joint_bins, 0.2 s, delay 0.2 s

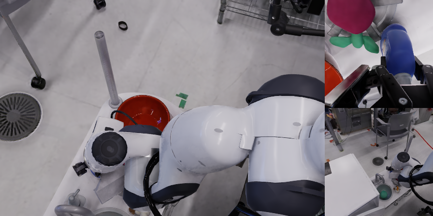R joints 11 92 -14 -62 -13 170 58, 725 5 80, 32 -20 -93, 54 84 1, 42. Camera 383 351 1212, 18 -44 -88, -92 -39 0

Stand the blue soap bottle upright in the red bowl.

126 111 128 108 126 132 125 7
